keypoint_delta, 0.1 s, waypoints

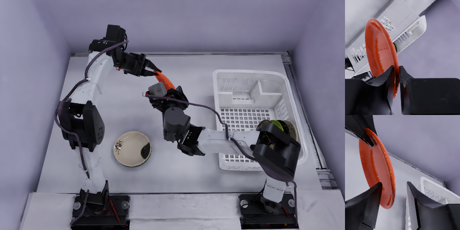R 5 707 506, -9 -1 100, 84 -54 7, 41. L -58 710 593, 68 69 25, 31 -57 76, 5. Camera 968, 0 87 50, 100 0 0

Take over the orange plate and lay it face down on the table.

R499500500496504500508496500 L500500501498503494502497502
